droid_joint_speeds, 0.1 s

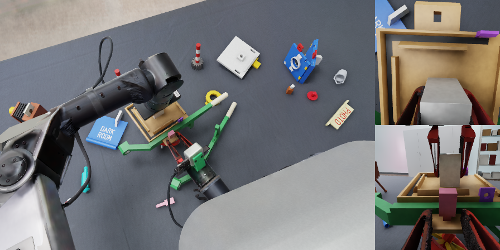R joints -17 162 -68 26 77 -92, 412 10 112, 96 26 7, 26 -97 -4, 25. L joints -33 173 -93 25 90 -95, 506 23 143, 26 7 -96, 23 -97 -1, 32. Camera 169 79 783, 37 -16 -91, -40 -92 0

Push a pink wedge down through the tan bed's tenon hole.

[-0.01, -0.01, 0.00, 0.00, -0.01, -0.03, 0.73, 0.00, 0.00, 0.02, 0.00, 0.01, -0.01, 1.00]
